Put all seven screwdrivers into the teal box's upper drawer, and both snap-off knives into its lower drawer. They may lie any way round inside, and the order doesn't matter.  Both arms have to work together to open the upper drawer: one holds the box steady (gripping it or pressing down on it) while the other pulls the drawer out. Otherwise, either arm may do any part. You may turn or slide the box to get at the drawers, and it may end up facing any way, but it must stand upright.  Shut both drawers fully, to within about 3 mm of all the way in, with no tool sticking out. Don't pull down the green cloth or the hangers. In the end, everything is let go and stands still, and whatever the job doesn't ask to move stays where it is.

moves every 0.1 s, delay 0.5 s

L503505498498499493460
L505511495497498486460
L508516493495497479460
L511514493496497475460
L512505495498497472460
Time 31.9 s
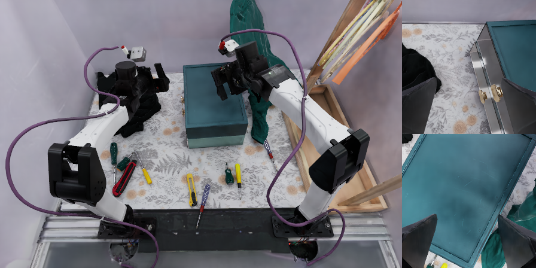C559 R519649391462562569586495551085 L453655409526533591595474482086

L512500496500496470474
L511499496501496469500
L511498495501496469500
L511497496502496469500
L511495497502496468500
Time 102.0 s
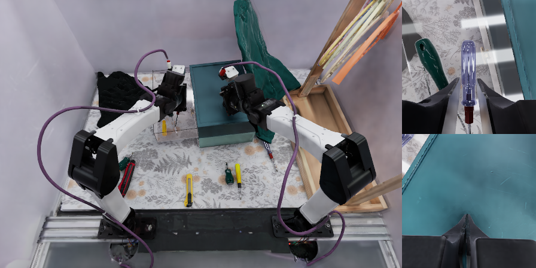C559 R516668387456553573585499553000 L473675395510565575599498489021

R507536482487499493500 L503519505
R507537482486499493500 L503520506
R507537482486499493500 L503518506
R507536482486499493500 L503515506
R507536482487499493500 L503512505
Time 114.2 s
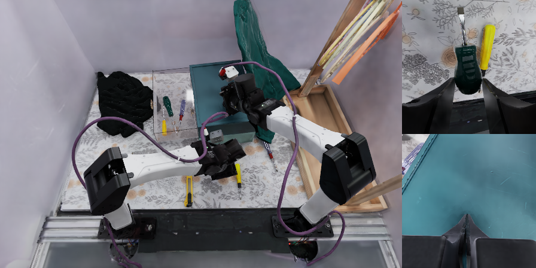C559 R516668387456553573585499553000 L516694328524589540594469512035

R507536482486499493500
R507537482486499493500
R507537482486499493500
R507536482486499493500
R507537482486499493500
R507537482486499493500
R507537482486499493500
R507537482486499493500
R507536482486499493500 L495492503501500499490
R507536482486499493500 L490483506502500498490
R507537482486499493500 L481468511503500496490
R507536482487499493500 L473453514505500495490
R507537482486499493500 L468444516506501494490
R507537482486499493500 L466443514506502494490
R507537482486499493500 L467446514505502496490
R507537482486499493500 L468448514505503496490
R507536482486499493500 L469451515504503497490
R507537482486499493500 L468454515503502498490
R507537482486499493500 L469460517501502500490
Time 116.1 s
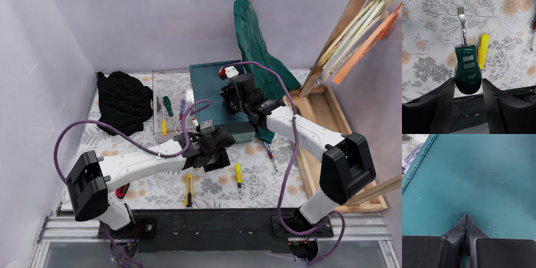C559 R516668387456553573585499553000 L510682333528585545592462513035

R507536482487499493500 L472465518499501502490
R507536482487499493500 L472478523495501505490
R507537482486499493500 L474488527492500508490
R507537482486499493500 L476500529490500510490
R507537482486499493500 L476509528491504510490
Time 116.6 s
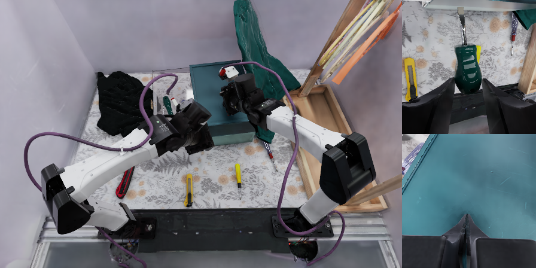C559 R516668387456553573585499553000 L498662341533580550589455513035

R507537482486499493500 L475511527493509507490
R507536482486499493500 L475510527496512505490
R507537482486499493500 L478510529500517502490
R507536482486499493500 L482512530503521499490
R507537482486499493500 L489520530503523498490
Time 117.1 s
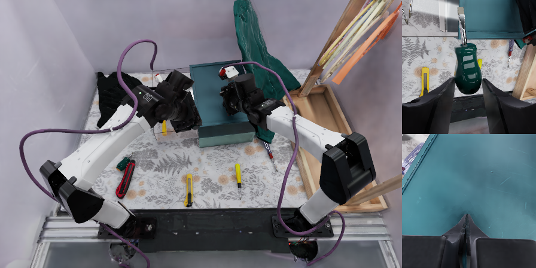C559 R516668387456553573585499553000 L489652355527583549589460519035

R507537482486499493500 L495526533504523497490
R507536482487499493500 L501532530503522497490
R507537482486499493500 L509540523499517498490
R507537482486499493500 L514542515497512499490
R507536482486499493500 L517540510497508500490
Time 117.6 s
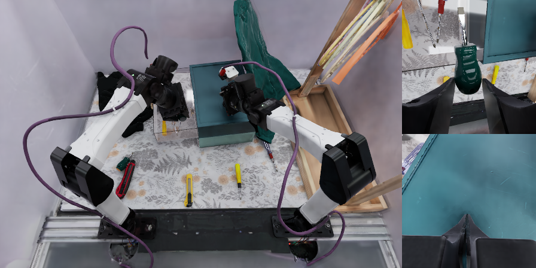C559 R516668387456553573585499553000 L478657367527587542593465512035

R507537482486499493500 L515533506497505500490
R507537482486499493500 L512529504499504499490
R507536482487499493500 L510525502500503499490
R507537482486499493500 L507525501500503499490
R507537482486499493500 L507522501500503498490
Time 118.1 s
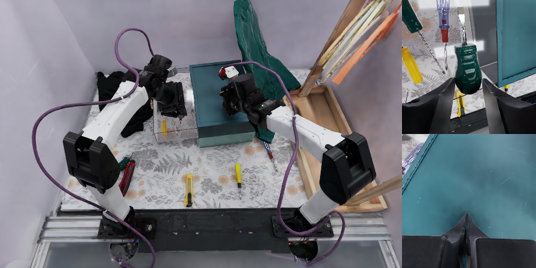C559 R516668387456553573585499553000 L476668376533587536594465498035

R507537482486499493500 L507519501501503498490
R507536482487499493500 L507518501500503498490
R507537482486499493500 L507518500
R507537482486499493500 L507517500
R507537482486499493500 L506518499
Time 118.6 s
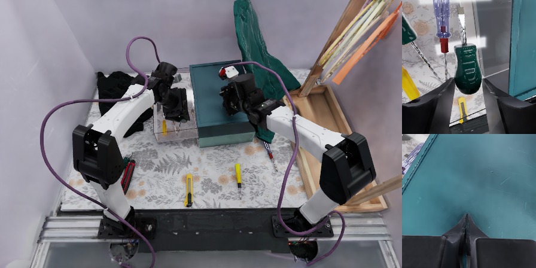C559 R516668387456553573585499553000 L478677377533588533594466497035

R507536482487499493500 L506516498
R507537482486499493500 L506513498
R507537482486499493500 L506510498
R507537482486499493500 L506510498
R507536482486499493500 L506510497
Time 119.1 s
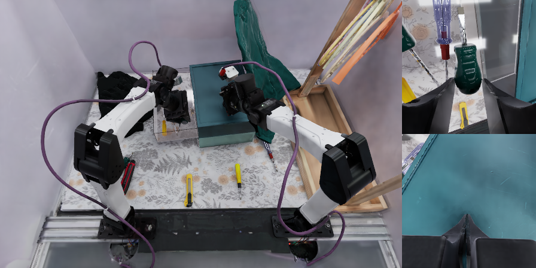C559 R516668387456553573585499553000 L478681378533588534594466497035

R507537482486499493500 L506510497
R507536482487499493500 L505509497
R507537482486499493500 L504505498
R507537482486499493500 L502501499
R507537482486499493500
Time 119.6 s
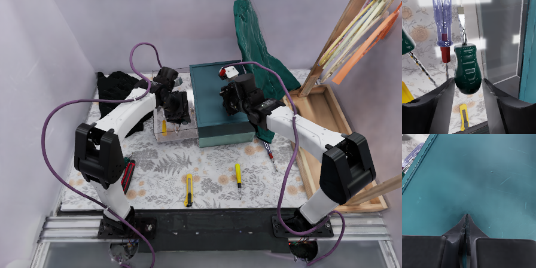C559 R516668387456553573585499553000 L478682378534588534594465497035

R507536482487499493500
R507537482486499493500
R507537482486499493500
R507537482486499493500 L499499499500499501514
R507536482486499493500 L499499500500499501512
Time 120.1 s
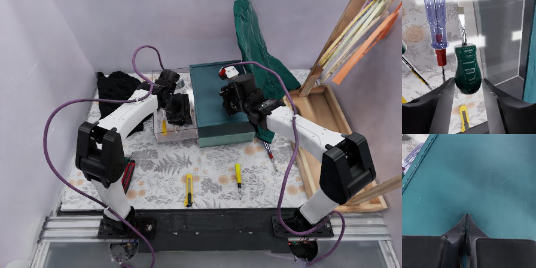C559 R516668387456553573585499553000 L480684378535588532593464495035

R507536482486499493500 L499500499500499501511
R507536482486499493500 L499500500
R507537482486499493500 L498488499
R507537482486499493500 L498477498501500500500
R507537482486499493500 L495461492502502496500
R507537482486499493500 L492445487505504492500
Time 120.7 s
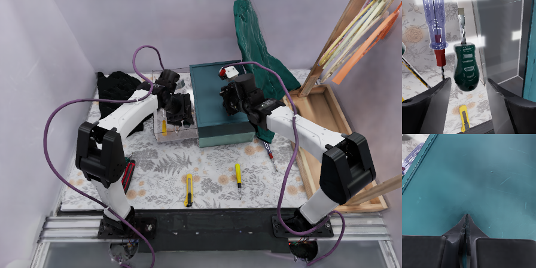C559 R516668387456553573585499553000 L480684378536588532593464495046

R507537482486499493500 L490436477508506488500
R507536482486499493500 L489431470510508485500
R507536482486499493500 L501446465508505489500
R507536482486499493500 L514468459503503496500
R507537482486499493500 L522488462
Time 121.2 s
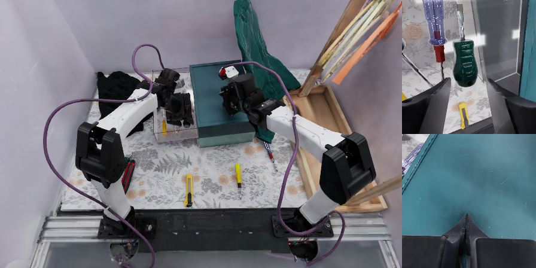C559 R516668387456553573585499553000 L480682376536588531593464494046

R507537482486499493500 L528504465496497506500
R507537482486499493500 L526512470498492511500
R507537482486499493500 L523513474500488513500
R507537482486499493500 L522514476503486514500
R507537482486499493500 L519515480505484515500
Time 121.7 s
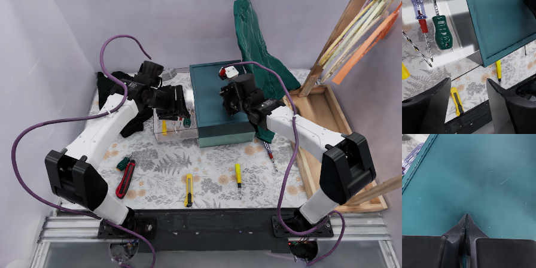C559 R516668387456553573585499553000 L480660367550577539587454482046

R507537482486499493500 L515517484506483515500
R507536482486499493500 L516520485508484516500
R507536482486499493500 L516526487508483517500
R507537482486499493500 L515529488508483518500
R507537482486499493500 L516528488510483518500
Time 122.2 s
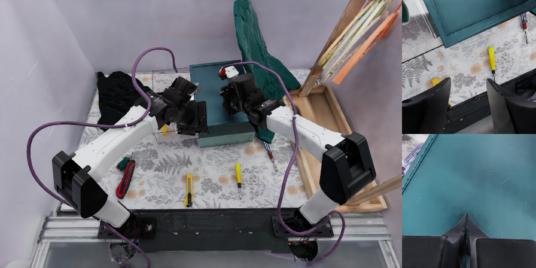C559 R516668387456553573585499553000 L496665353541583538591463482046

R507536482487499493500 L516522490512483517500
R507537482486499493500 L517514492513484515500
R507537482486499493500 L519511493514485514500
R507537482486499493500 L518512492515486513500
R507536482487499493500 L517513491515487513500
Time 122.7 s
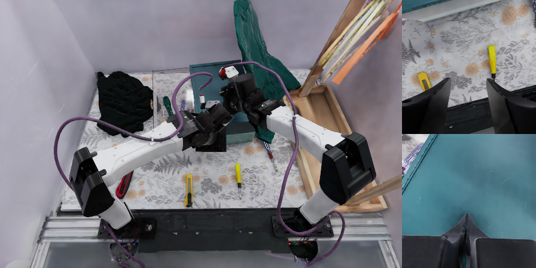C559 R516668387456553573585499553000 L507673341523585547597481488046

R507537482486499493500 L518514491515490508500
R507537482486499493500 L519511493515493504500
R507536482486499493500 L518508497515495500500
R507536482487499493500 L514501502513496498500
R507536482487499493500 L511503509511496497500
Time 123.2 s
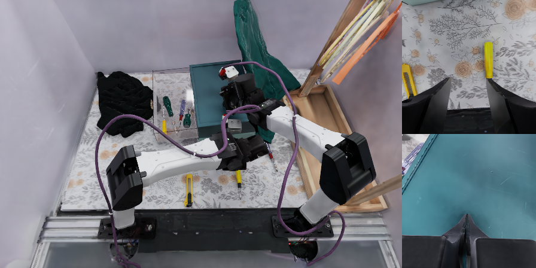C559 R516668387456553573585499553000 L519683333504582557600498496046

R507537482486499493500 L508506513510497497500
R507537482486499493500 L505510514508497498500
R507537482486499493500 L500515514507497500500
R507537482486499493500 L498516512506498501500
R507536482486499493500 L497513512506498502500
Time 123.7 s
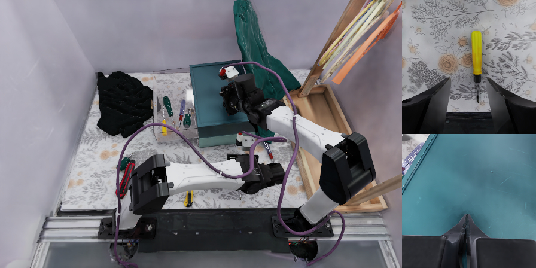C559 R516668387456553573585499553000 L527691325499576565600503498046

R507537482486499493500 L497511512506498502500
R507536482486499493500 L497510513506498502500
R507537482486499493500 L496512512506498503500
R507537482486499493500 L494511512506498504500
R507537482486499493500 L494508512506498504500
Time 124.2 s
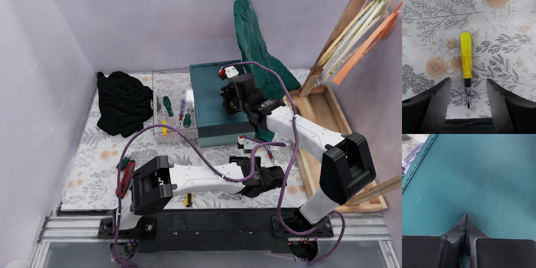C559 R516668387456553573585499553000 L530694326504574567600497498046

R507537482486499493500 L492504512506498504500
R507536482487499493500 L492502511505498504500
R507537482486499493500 L491502511505498505500
R507537482486499493500 L491501511505498505500
R507537482486499493500 L492502510505498505500
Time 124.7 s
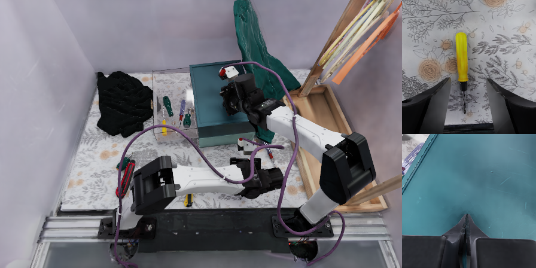C559 R516668387456553573585499553000 L531698327505574567600495498046

R507537482486499493500 L493502508503498504500
R507536482486499493500 L494501505502499503500
R507537482486499493500 L496499501
R507537482486499493500 L498498499
R507536482486499493500 L498499498
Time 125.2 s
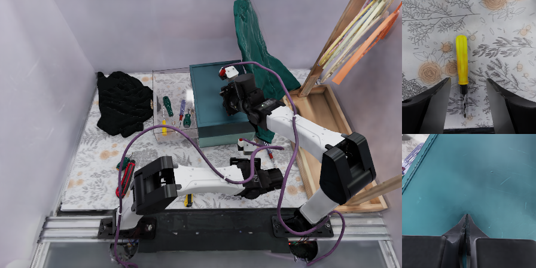C559 R516668387456553573585499553000 L531698328505572569600495498046

R507536482486499493500 L499499498
R507536482486499493500 L500499498
R507537482486499493500 L501499498
R507537482486499493500 L501499498
R507537482486499493500 L501499499
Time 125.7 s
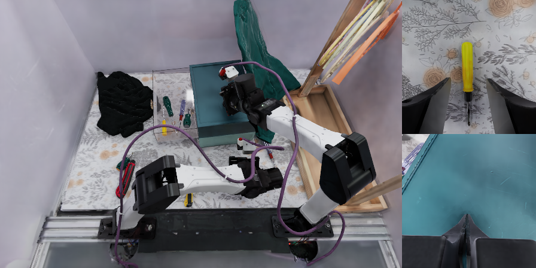C559 R516668387456553573585499553000 L530699330501570572600499500046

R507537482486499493500 L501499498
R507536482486499493500 L501499499
R507537482486499493500 L501499499
R507536482486499493500 L501499499
R507536482486499493500 L501499499
R507537482486499493500
R507536482487499493500
R507537482486499493500
R507537482486499493500
R507536482486499493500 L501508501
R507537482486499493500 L501516503499499499500
R507536482487499493500 L502523504
R507536482486499493500 L504526505
R507537482486499493500 L505528506
R507537482486499493500 L505530506
R507537482486499493500 L504528506
R507536482487499493500 L504525505
R507536482486499493500 L504521505
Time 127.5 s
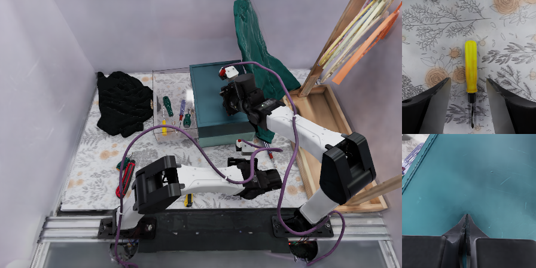C559 R516668387456553573585499553000 L528701330501570571600500499046

R507537482486499493500 L504518504
R507537482486499493500 L503516504499499499460
R507536482486499493500 L501514503499499500460
R507536482486499493500 L501513503499499500466
R507536482486499493500 L501512503499499500485
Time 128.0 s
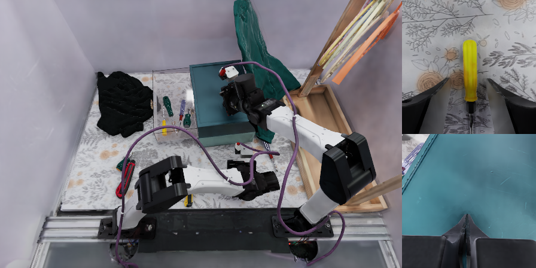C559 R516668387456553573585499553000 L529708331501570572600499500046

R507537482486499493500 L501512503499499501485
R507537482486499493500 L501513503499499501485
R507537482486499493500 L499496503
R507537482486499493500 L498479504
R507537482486499493500 L490464507500501501490
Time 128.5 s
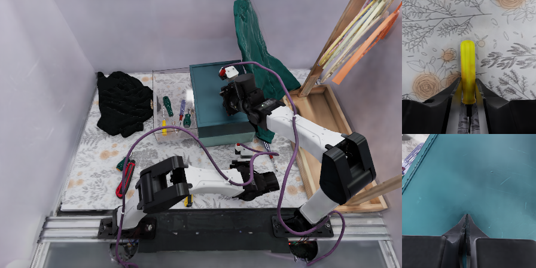C559 R516668387456553573585499553000 L529709331502570572600498499016

R507537482486499493500 L482450510500503500490
R507537482486499493500 L485452508501504499490
R507536482486499493500 L490457504501503497490
R507537482486499493500 L496470500501503498490
R507536482486499493500 L496485496
R507537482486499493500 L496489496
R507537482486499493500 L496489496
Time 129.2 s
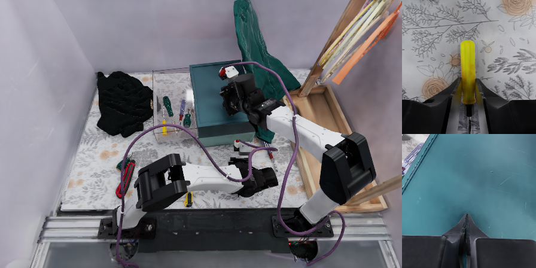C559 R516668387456553573585499553000 L526706333500570571600501500016

R507537482486499493500 L497489497
R507537482486499493500 L499489497
R507537482486499493500 L500490498
R508537482486499493500 L501495499
R508537482486499493500
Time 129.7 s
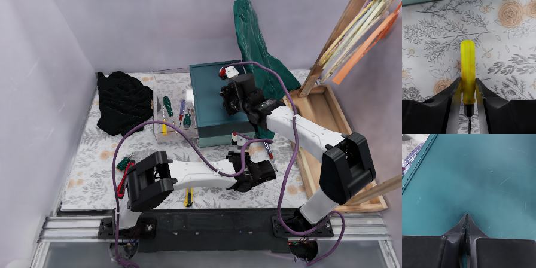C559 R516668387456553573585499553000 L525699335502570572600499497016

R507536482486499493500 L501502500
R507537482486499493500 L501502500
R507537482486499493500 L501502500
R507537482486499493500 L501502500
R507537482486499493500 L501502500
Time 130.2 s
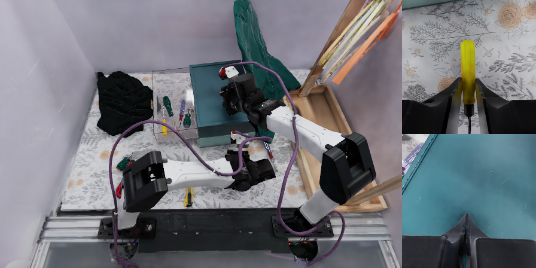C559 R516668387456553573585499553000 L524696334503570572600498497016

R507537482486499493500 L501502500
R507536482486499493500 L501502500
R507537482486499493500 L501502500
R507537482486499493500 L501502500
R507537482486499493500 L501502500
R507537482486499493500 L501502500
R507536482486499493500
R507536482487499493500
R507536482487499493500
R507537482486499493500 L495493503501501500490
R507537482486499493500 L489483506501502500490
R507537482486499493500 L479469510502504500490
R507536482486499493500 L472453513503506499490
R507537482486499493500 L467439518503507497490
R507536482486499493500 L466434521503508497490
R507537482486499493500 L465440520502508502490
R507537482486499493500 L463449518500508507490
R507536482486499493500 L462456517498506514490
R507537482486499493500 L465453518496504516490
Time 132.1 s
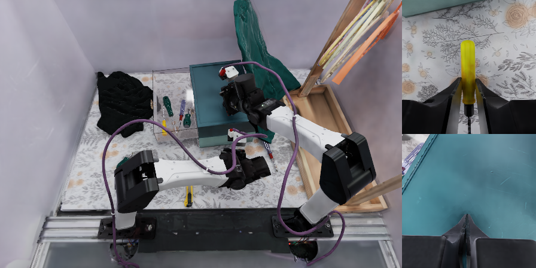C559 R516668387456553573585499553000 L519691336504569572600501493016

R507537482486499493500 L466454524497502516490
R507536482486499493500 L465464527496500518490
R507537482486499493500 L464482528495499520490
R507537482486499493500 L466493531496500518490
R507536482486499493500 L468496534498501513490
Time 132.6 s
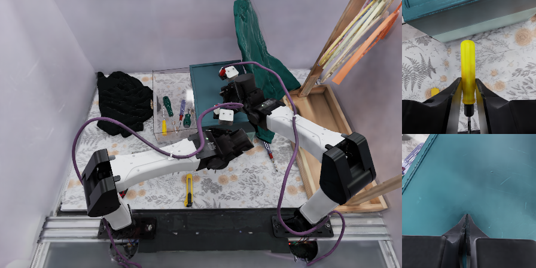C559 R516668387456553573585499553000 L507671344506569573599504487016

R507537482486499493500 L470494537501501508490
R507537482486499493500 L475493541503502503490
R507537482486499493500 L481495544505502499490
R507537482486499493500 L485498544506503496490
R507536482486499493500 L486501545506504495490
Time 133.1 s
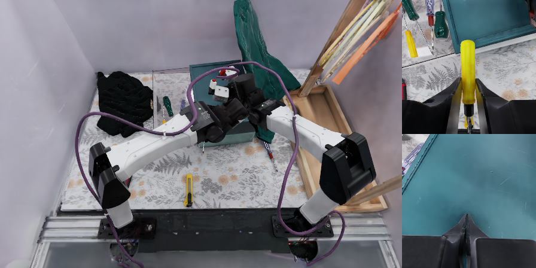C559 R516668387456553573585499553000 L497660355493571570597521489016

R507537482486499493500 L487499547506505494490
R507537482486499493500 L489496547507505492490
R507537482486499493500 L491497549507505491490
R507537482486499493500 L493501549506506491490
R507537482486499493500 L495504548505506491490
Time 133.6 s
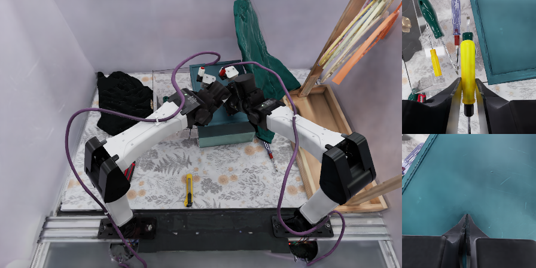C559 R516668387456553573585499553000 L486661370487570570596528490016

R507537482486499493500 L496509549503507491490
R507537482486499493500 L497512550502507490490
R507537482486499493500 L499509550502508489490
R507537482486499493500 L500504552503508487490
R507536482486499493500 L503498554504509486490
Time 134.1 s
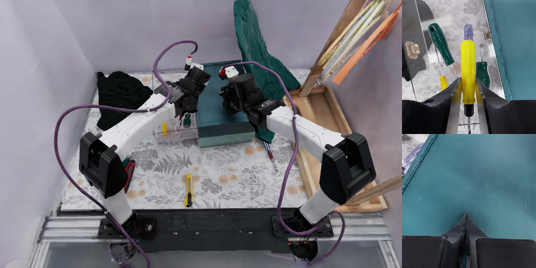C559 R516668387456553573585499553000 L479663386492568573597522490016

R507537482486499493500 L504495553505509485490
R507537482486499493500 L504500549505508486490
R507537482486499493500 L505504541505507488490
R507536482487499493500 L506504534505507490490
R507537482486499493500 L507500531506506491490
